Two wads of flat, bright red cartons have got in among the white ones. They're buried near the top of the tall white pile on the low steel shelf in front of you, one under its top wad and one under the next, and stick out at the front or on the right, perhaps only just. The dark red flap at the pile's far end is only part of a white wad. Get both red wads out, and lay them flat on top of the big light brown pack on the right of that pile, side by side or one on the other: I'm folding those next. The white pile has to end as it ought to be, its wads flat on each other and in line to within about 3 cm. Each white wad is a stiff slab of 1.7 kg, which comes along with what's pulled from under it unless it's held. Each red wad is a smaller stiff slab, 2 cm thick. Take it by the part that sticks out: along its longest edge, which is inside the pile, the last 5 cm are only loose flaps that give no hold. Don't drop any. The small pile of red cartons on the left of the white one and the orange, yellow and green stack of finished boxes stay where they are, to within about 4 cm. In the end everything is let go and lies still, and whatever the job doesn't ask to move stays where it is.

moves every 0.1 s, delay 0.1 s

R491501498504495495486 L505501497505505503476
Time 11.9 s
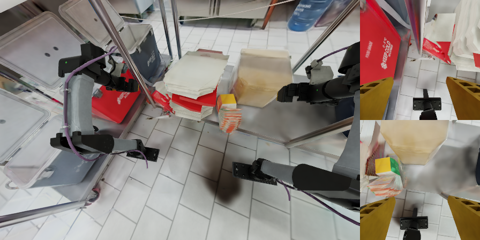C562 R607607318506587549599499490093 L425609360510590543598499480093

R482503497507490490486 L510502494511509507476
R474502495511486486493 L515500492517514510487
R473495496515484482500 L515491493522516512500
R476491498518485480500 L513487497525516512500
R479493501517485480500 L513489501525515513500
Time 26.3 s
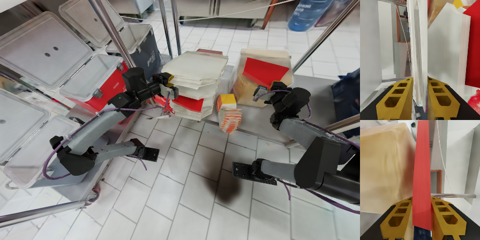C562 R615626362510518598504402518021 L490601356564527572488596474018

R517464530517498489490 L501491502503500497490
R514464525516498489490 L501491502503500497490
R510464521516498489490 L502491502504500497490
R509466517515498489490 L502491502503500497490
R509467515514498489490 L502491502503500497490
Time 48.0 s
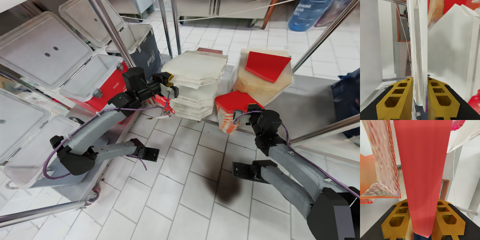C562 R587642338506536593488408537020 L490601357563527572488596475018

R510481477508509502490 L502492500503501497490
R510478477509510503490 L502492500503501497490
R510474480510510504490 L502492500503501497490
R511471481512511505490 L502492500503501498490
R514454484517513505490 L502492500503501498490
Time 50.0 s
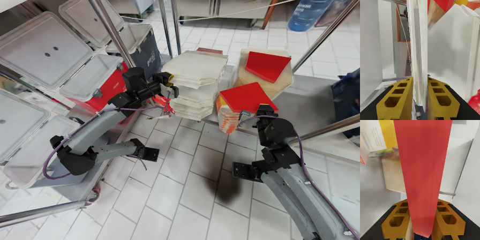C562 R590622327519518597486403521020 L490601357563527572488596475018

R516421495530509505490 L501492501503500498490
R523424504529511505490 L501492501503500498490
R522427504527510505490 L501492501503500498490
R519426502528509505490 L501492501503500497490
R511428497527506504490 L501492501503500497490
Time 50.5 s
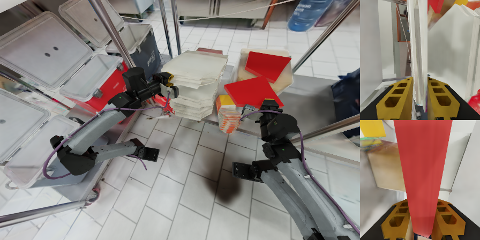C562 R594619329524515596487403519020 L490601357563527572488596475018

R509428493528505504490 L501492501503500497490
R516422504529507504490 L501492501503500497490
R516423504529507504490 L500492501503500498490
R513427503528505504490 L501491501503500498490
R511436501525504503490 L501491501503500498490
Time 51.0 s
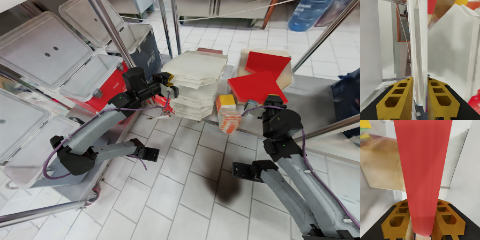C562 R597613332528509595488402513020 L490601357563527573488596475018

R517444511522505503490 L501491501503500497490
R524443523522506502490 L500491501503500497490
R523440523523506502490 L501491501503500497490
R522441526523505502490 L501492501503500498490
R521440526524505501490 L501491501503500498490
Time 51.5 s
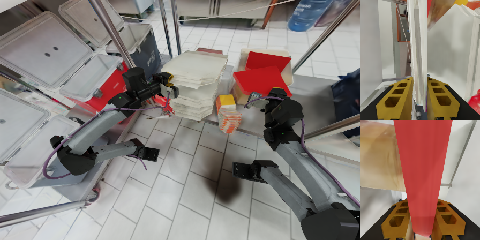C562 R604614341535513593489402517020 L490601357563527573488596475018

R519435524526504501490 L501491501503500498490
R522438526525505501490 L501492501503500497490
R523443527524506501490 L501492501503500497490
R521445526523505501490 L501491501503500497490
R522451527522506501490 L501491501503500498490
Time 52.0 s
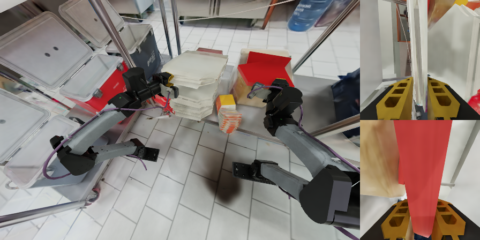C562 R610612352539511591490402516020 L490601357563527573488596475018

R523454528521507501490 L501491501503500498490
R523454528522507501490 L501491502503500498490
R525458529521508501490 L501492502503500497490
R526460528521509501490 L501491501503500497490
R525460527521509501490 L501491501503500497490
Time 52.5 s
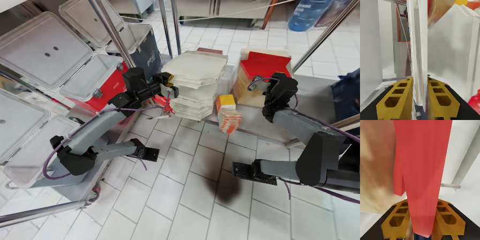C562 R616616365542514590491402519020 L490601357563527573488596475018

R525460523521509501490 L501491501503500498490
R524459518521509501490 L501492501503500498490
R523457515521510501490 L501491501503500498490
R521457513521509500490 L501491501503500497490
R519458510520509500490 L501491502503500497490
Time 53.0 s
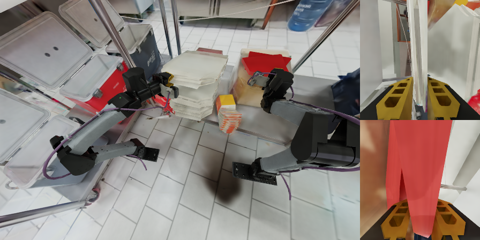C562 R621619375546515588492402520020 L490601357563527573488596475018

R518459507520508500490 L501491502503500497490
R518460505519508501490 L501492501503500498490
R516462503518508501490 L501492501503500498490
R516463504518508501490 L501492501503500498490
R516465504517508501490 L501491502503500497490
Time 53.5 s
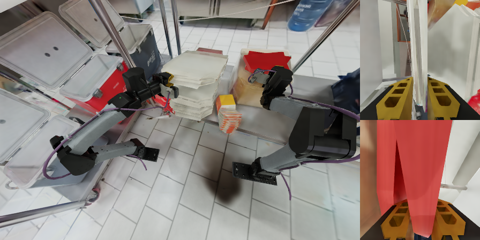C562 R623619379548513587492402519020 L490601357563527573488596475018

R516467506517508501490 L501492501503500497490
R515467504517507501490 L501492501503500497490
R514468502517507501490 L501492501503500498490
R513468499516506501490 L501492501503500498490
R513467499516506501490 L501492501503500497490
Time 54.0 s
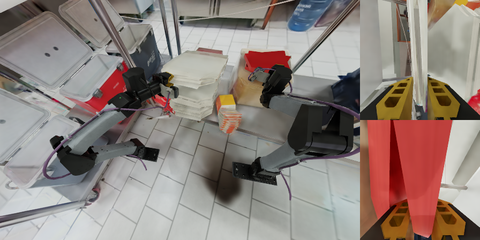C562 R624619380549512586492402518020 L490601357563527573488596475018

R513467499516506501490 L501492501503500497490
R513467499516506501490 L501492501503500497490
R511468498516506500490 L501492501503500498490
R507469498515504500490 L501491501503500498490
R502471499513502499490 L501491502503500498490
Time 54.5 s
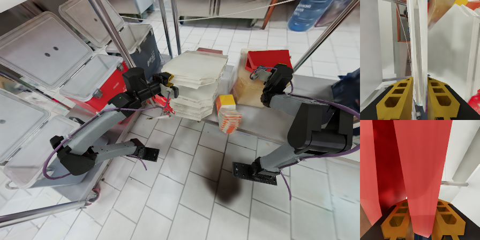C562 R627617380553510584495401515020 L490601357563527573488596475018

R500476500510500499490 L501492501503500497490
R499483499507500499490 L501491501503500497490
R498490499504499499490 L501491501503500497490
R498495499 L501491502503500498490
R498498500 L501491502503500498490
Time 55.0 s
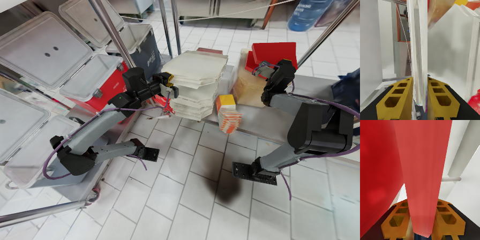C562 R628611380554501584495400505020 L490601357563527573488596475018

L501491501503500497490
L501491501503500497490
L501492501503500498490
L501492501503500498490
L501492501503500498490
R498506500497499501490 L501504500505500496490
R498512501494500503490 L500517499508500495490
R499517501491500505490 L499528498510500494490
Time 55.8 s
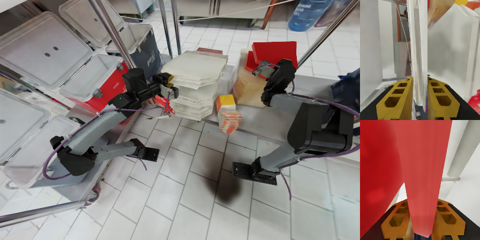C562 R628611380554501584495400505020 L490603356564525573489597477018

R499522501488500506490 L501531499511500495490
R499523501487500507490 L502532499511500495490
R499522501487500507490 L503534500511500495490
R500515501485500510514 L503536500510500495490
R500508501482500512511 L503536500510500495490
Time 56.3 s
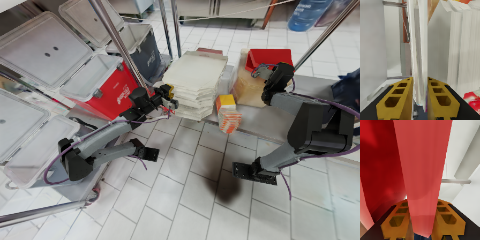C562 R628617381554514583500401516020 L488616355565513575494599488018

R501505502479500515521 L504531501508500496490
R501513499474499516511 L505526502507500496490
R500526496468499518516 L505522503505500497490
R500539494464498519510 L506520503505500497490
R495550486467498516505 L505520503503500498514
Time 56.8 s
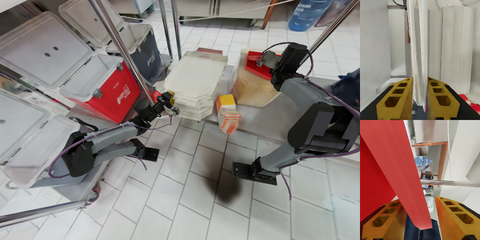C562 R629605385551528581513404525049 L488625354565503576497600498018

R489564479470498512500 L505520502502500498510
R488574478472498509500 L504516502501500499540
R481564469475498507500 L504522502498500501535
R476548460480498506500 L504529502495500504522
R469532452484498504500 L504538502491500507500
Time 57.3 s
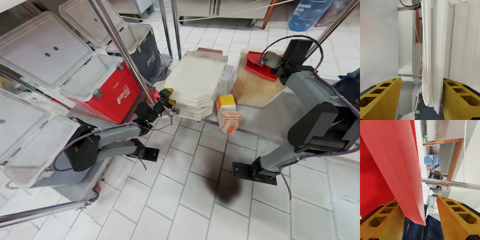C562 R628611382549544575522410539051 L489621355565490575505600508063

R465519449487498503500 L504540502490500507500
R467509450490499501500 L497541495490500507500
R472512450488501501500 L490541487490500507500
R477524452484502500500 L484541481490500508500
R481533456481503500500 L483540481489500508500
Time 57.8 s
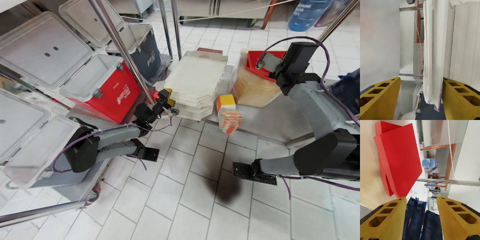C562 R616601369545539581521408532051 L487620352565488575506599510065

R486541461479503500500 L488540486488500509500
R492546470478503500500 L490538489488500509500
R498550477478502500500 L491537490488500509500
R500552481478502500500 L491536491489500508500
R499552483478502500500 L495535495489500508500
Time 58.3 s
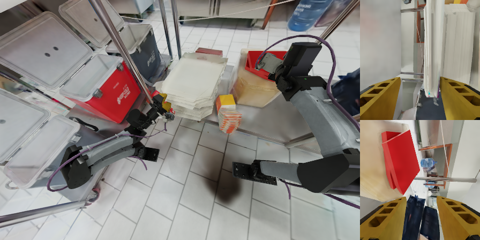C562 R612597362545538581522407531051 L480620345565489575506599510065

R499550483479501500500 L497534497489500508500
R499549484479501500500 L498533498489500507500
R499544485480501500500 L498532497490500507500
R499533487484501500500 L497531498490500507500
R499523490488500500500 L497530498490500507500
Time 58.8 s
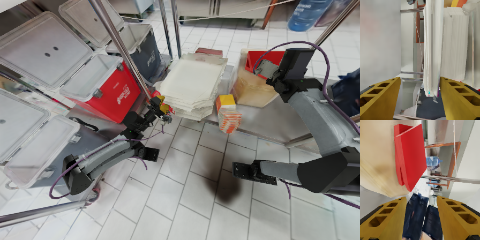C562 R612604360546545576522411539051 L478620342565490575505599509065

R499519492490500500500 L497529498490500507500
R499514494493500500500 L499529500490500506500
R500509497495500500500 L501529503491500506500
R500505499 L503529504491500506500
R500502500 L503528505491500506500
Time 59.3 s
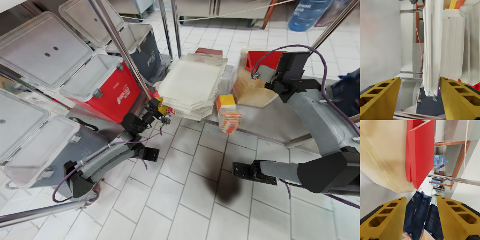C562 R612609357547552571522415547051 L476620340565491575504600508065

L503528505491500506500
R500499502 L503528505491500506500
R500499502 L503528505491500506500
R500499502 L503527505491500506500
R500499502 L502525504492500505500
R500499502 L502525503492500505500
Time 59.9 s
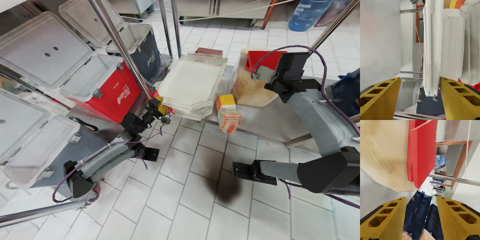C562 R612609357547552571522415548051 L476620341565491576504600508065

R500499502 L502524502492500505500
R500499502 L502524501492500505500
R500499502 L502523501493500505500
R500498502 L502522500493501505500
R500498502 L501520500494501505500
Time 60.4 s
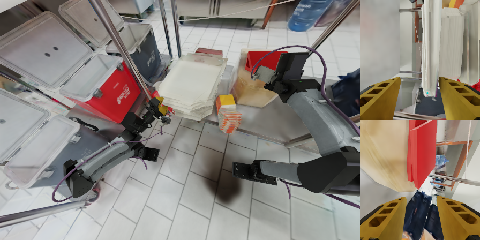C562 R612610357547553571522415548051 L476623341565494576503600505065

R500497501 L501514500496501504500
R500497501 L501509500497500502500
R500497501 L500504500
R500496501
R500497501
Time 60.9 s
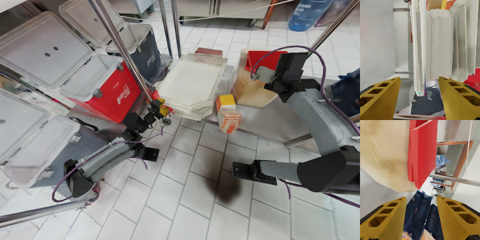C562 R612610357547553571522415548051 L476627341565499576500600501065

R500496501
R500497501
R500497501
hold
hold
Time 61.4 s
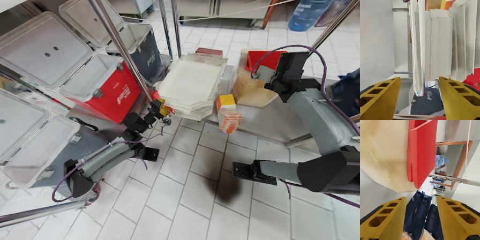C562 R612609357547552571522415548051 L476627341565500576500600501065

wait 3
L505497505501500500476
L511496510501500500476
L510494509501500499487
L506486506504500497500
L503485501504500497460
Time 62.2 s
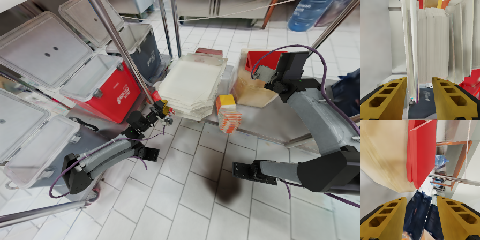C562 R612609357547552571522415548051 L478630343565503576498600498042

L502485501504500497460
L502495501501500500479
L502497501500500501483
L502497501500500501483
L502497501500500500483
L505493504
L508488508
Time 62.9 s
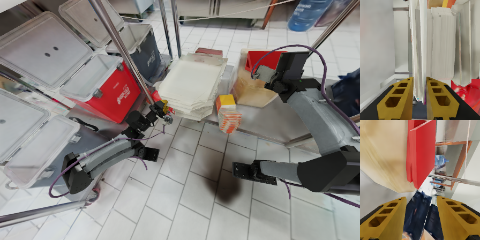C562 R612609357547552571522415548051 L479627344565499576500600501017

L512487512
L514486514
L514486515502500498490
L514486515503500498490
L510486511503500497490
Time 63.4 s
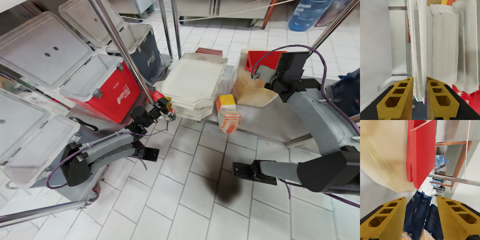C562 R612609357547552571522415548051 L483627348565503576497600498018

L508487510504500497490
L507490509503500497490
L507491508503500497490
L506489507503500497490
L505491506503500497490
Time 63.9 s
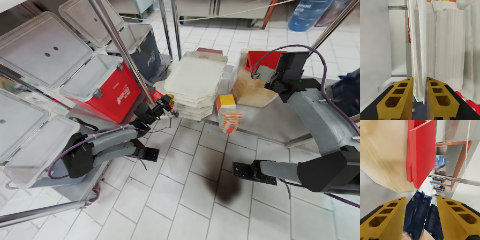C562 R612609357547552571522415548051 L487627352565502576498600499017

L505496506
L505497506
L505498506
L503498505
L501499503
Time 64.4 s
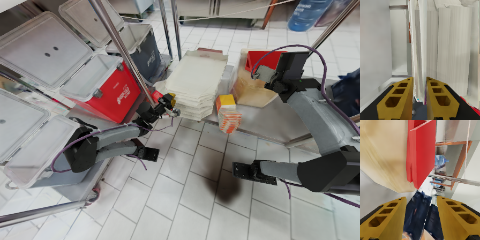C562 R612609357547552571522415548051 L489627354565501576499600500017

L500499502
L500499502
L500499502
L500499502
L500499502
L500499502
L500499502
L500499502
L500499502
L500499502
L500499502
L500499502501500500540
L500499502501500500540
L500498502501500500540
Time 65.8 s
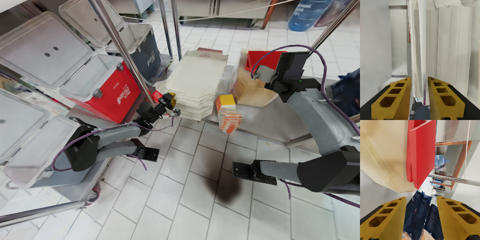C562 R612609357547552571522415548051 L489628354565501576499600499040

L499493500502500499521
L499492500502500498516
L499493500502500499506
L499494500
L499494499
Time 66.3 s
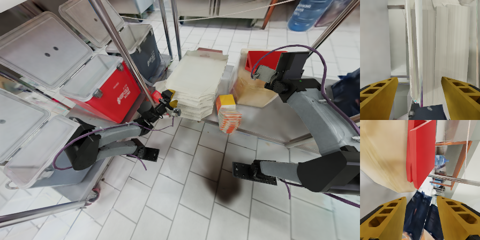C562 R612609357547552571522415548051 L489628355565502576498600499075

L499495499
L491496491
L483497483
L484502484
L483516483496500504500
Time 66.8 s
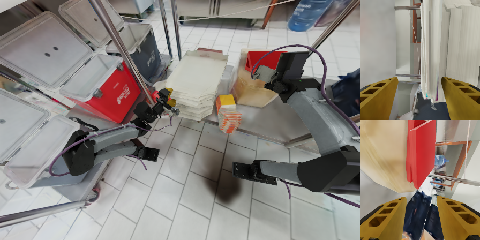C562 R612609357547552571522415548051 L487620352565494576503600505075

L485524486494500506500
L484523485494500505500
L489524489494500505500
L493529492493501507500
L494533494492501508500
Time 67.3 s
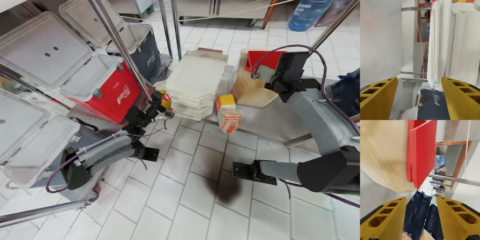C562 R612609357547552571522415548051 L481616346564490576506599508076

L493531493492501507500
L494528493493501507500
L495529493493501507500
L496530494492501507500
L496530494492501507500
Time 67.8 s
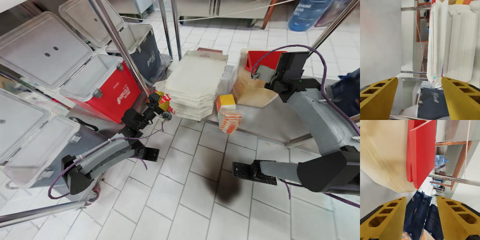C562 R612609357547552571522415548051 L478616344564491576506600507076

L498530497493501507500
L500531499493501507500
L501531501493501507500
L502531501493501507500
L502529501493501506500
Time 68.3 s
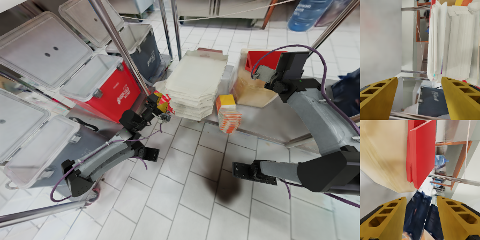C562 R612609357547552571522415548051 L477616342564491576505600507076

L502528500494501506500
L502524500495501505500
L501515500497501503500
L501506500
hold
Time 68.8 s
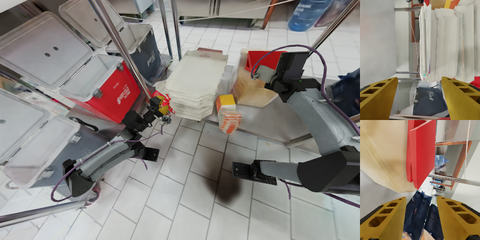C562 R612609357547552571522415548051 L477623342565498576501600502076

hold
hold
hold
hold
hold
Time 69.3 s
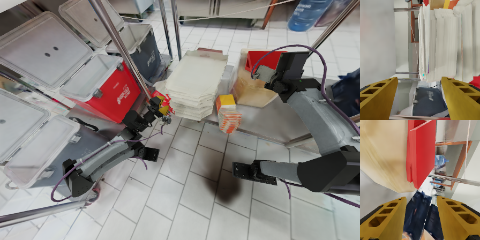C562 R612609357547552571522415548051 L477624342565499576500600501076

hold
hold
hold
hold
hold
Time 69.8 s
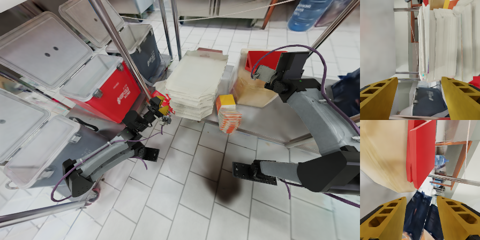C562 R612609357547552571522415548051 L477624342565499576500600501076

hold
hold
hold
hold
hold
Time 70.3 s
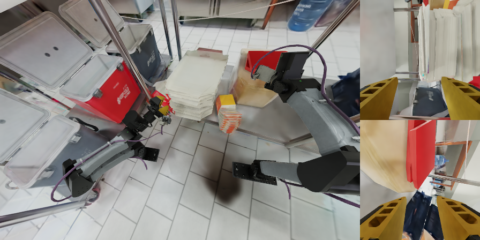C562 R612609357547552571522415548051 L477624342565499576500600501076

done
